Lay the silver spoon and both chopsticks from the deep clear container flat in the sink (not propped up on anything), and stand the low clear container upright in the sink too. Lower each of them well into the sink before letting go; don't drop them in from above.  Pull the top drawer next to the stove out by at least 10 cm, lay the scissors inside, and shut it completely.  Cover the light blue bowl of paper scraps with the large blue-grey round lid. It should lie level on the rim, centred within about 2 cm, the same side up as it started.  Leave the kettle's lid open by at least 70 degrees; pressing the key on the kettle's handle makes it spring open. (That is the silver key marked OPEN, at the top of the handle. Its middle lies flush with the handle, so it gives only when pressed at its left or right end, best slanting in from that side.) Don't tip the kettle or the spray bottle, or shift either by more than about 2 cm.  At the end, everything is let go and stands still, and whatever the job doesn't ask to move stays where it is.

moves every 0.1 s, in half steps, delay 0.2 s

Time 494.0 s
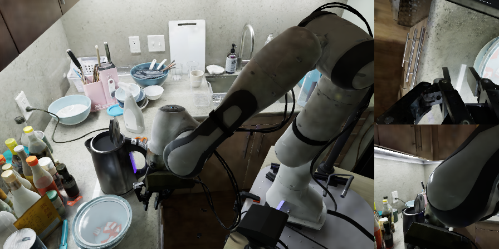C538 R472673358476594475410469470030e581547376

R565584564490502528500
R560590561488502528500
R554596557486502528500
R540576545489502522500e436508565
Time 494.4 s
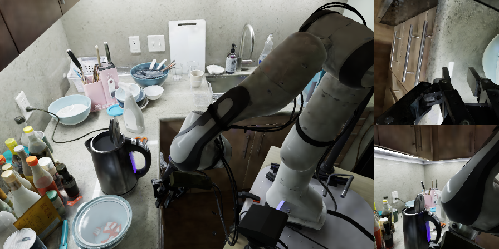C538 R480681364461587469415453475030e583546377

R538584545487502526500e426512582
R536588542484502530500
R531584536486500530500
R523590537485502536500
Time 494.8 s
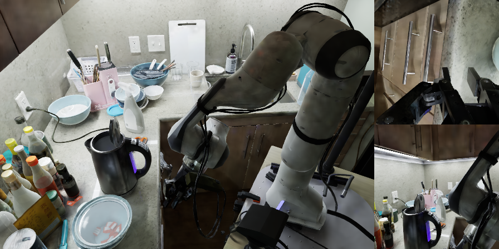C538 R485691370451579463421441480030e575547386

R515594536485502540500
R510574529488502532500e421558635
R501578522488502534500e414584657
R488578514487502540500
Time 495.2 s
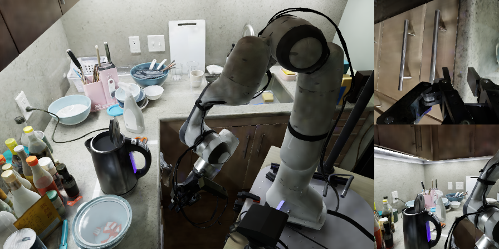C538 R488702374439565456433427485030e563552400

R475582507486500546500
R474584505486498544500
R476578505487498538500
R474566503490500532500
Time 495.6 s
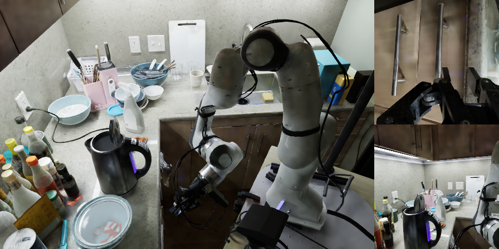C538 R487713375427546450451413491030e551567422

R472550502493502525500
R470534500495502521500
R472522500496500519500
R476514501498500516500
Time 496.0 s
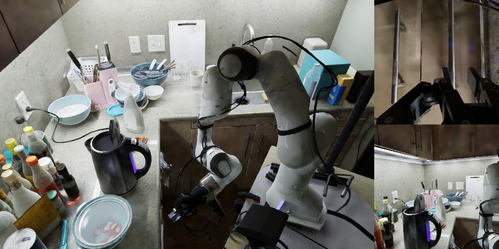C538 R485722375423536447461408495030e544582435

R478510505500502516500
R482508504500502514500
R484508504498502514500
R486506504498502512500
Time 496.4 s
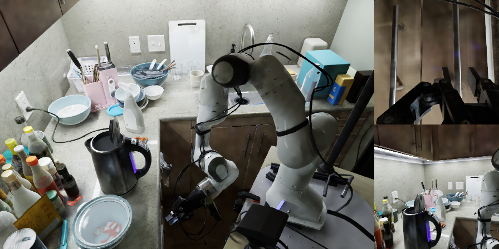C538 R481725375421530446466406496030e541590438

R488502504499502510500
R492498503501502508500
R494492503501502508500
R495488505501502508500
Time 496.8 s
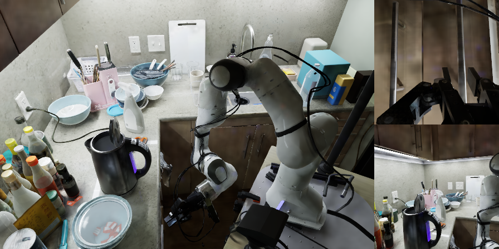C538 R480727374421527445469405498030e540594440

R495488505501502508500
R497488504501502506500
R499490504
R501492504
